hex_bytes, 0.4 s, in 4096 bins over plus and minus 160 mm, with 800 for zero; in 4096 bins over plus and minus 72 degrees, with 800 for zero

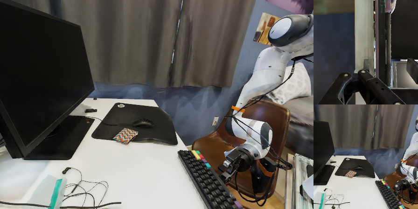R 266 377 356, -83 6 -56, -6 -100 -2, 62. Camera 398, 4 36 93, 99 -12 0

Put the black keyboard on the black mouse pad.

7FD7F9809800800800584
